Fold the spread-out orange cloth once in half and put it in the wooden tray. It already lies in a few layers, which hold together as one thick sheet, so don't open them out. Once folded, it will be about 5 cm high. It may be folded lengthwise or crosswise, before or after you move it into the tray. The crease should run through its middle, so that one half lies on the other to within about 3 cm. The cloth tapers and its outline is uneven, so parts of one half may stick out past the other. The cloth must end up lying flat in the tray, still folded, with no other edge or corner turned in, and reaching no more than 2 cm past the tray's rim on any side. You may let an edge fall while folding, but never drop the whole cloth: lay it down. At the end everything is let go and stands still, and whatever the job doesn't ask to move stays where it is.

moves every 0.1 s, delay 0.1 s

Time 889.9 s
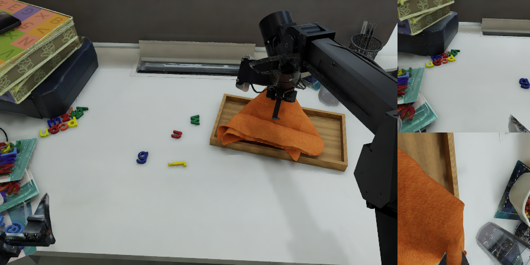C548 R551623401521581555526442577008 L425619327503519598600498498088

R509501528509504497493
R506501512506503498493
R502500501505502498493
R497502486504501499493
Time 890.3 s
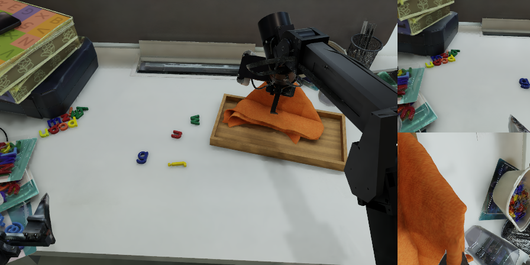C548 R553626406526577559526436572008 L425619327503519598600498498088

R492501475504501500493
R493498480504501500493
R493502481503501500493
R495508479
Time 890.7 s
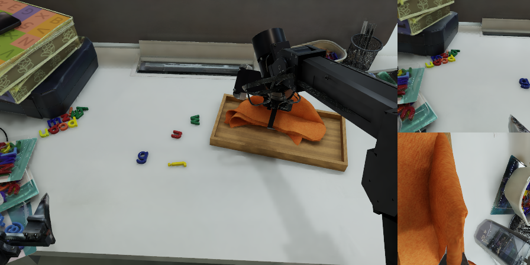C548 R550628396526576560526435571008 L425619327503519598600498498088

R494510478
R496503490503501501493
R498503494503501501493
R499505494503501501493
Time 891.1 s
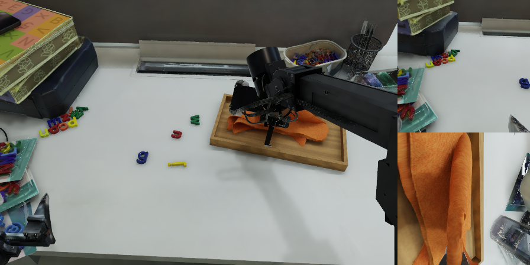C548 R549631389526576560526435572008 L425619327503519598600498498088

R498507493
R498505495
R498502497
R499502498
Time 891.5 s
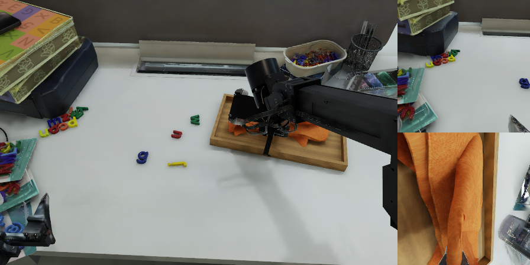C548 R548635386525576560526435571008 L425619327503519598600498498088

R499502498
R499502497
R499502497
R499501499
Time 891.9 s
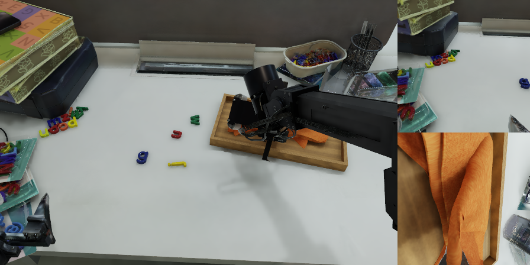C548 R547637383525576560526435571008 L425619327503519598600498498088

R500499502
R501497503
R501497503
R501498503
R501498503
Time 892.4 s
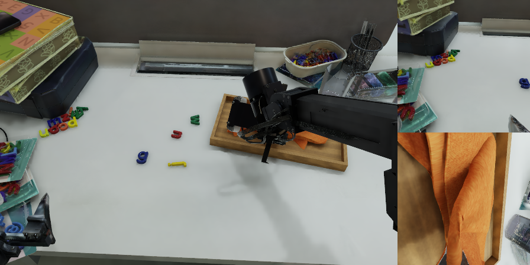C548 R547637383526575561526434571008 L425619327503519598600498498088

R501498502
hold
hold
hold
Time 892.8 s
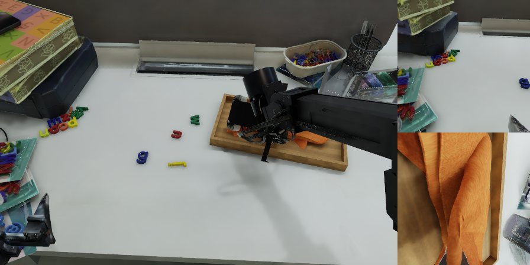C548 R547637384526575561527434570008 L425619327503519598600498498088

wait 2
R500499499500501500514
R499499499500501500512
R499497498500500500527
R498496497499499500519
R495480492498494503527
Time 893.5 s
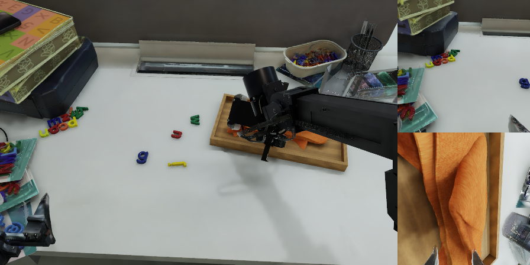C548 R547635384526574562527433569036 L425619327503519598600498498088

R492466486496490507519
R489453483495486510526
R489452482493485511518
R489454480492484510526
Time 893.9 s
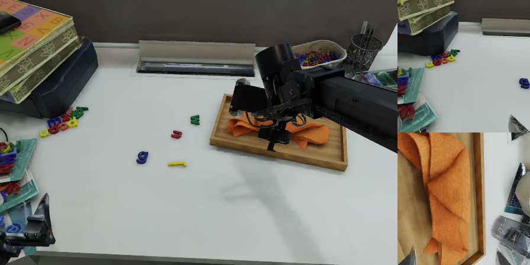C548 R544618379509578562526438574070 L425619327503519598600498498088

R488455478492483510518
R491475484494488506509
R494495491496494503500
R497506496497497500500
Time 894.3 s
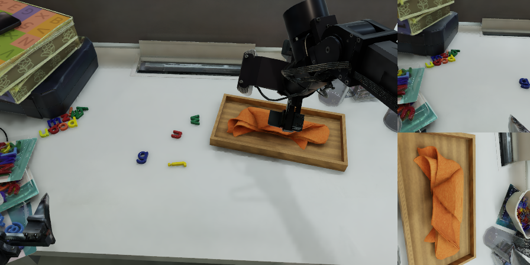C548 R542605375495581559522443579087 L425619327503519598600498498088

R497506497497498500500
R497505497498498500500
R497505498
R497504499
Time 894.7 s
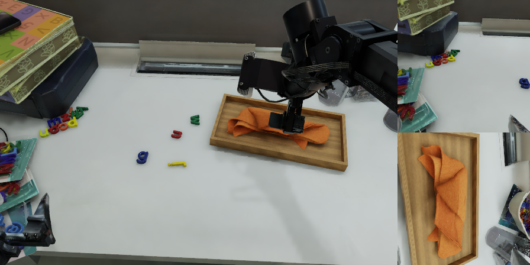C548 R542606374495581558521444580087 L425619327503519598600498498088

R498502500
hold
hold
hold
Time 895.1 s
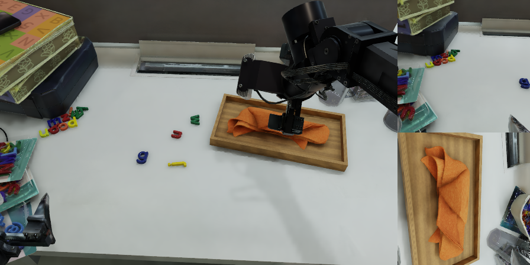C548 R542606374494582557520445581087 L425619327503519598600498498088

hold
hold
hold
hold
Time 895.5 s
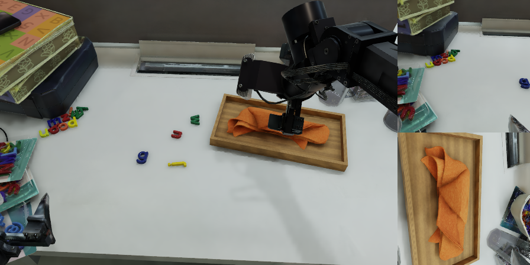C548 R542606374494582557520445581087 L425619327503519598600498498088

hold
hold
hold
hold
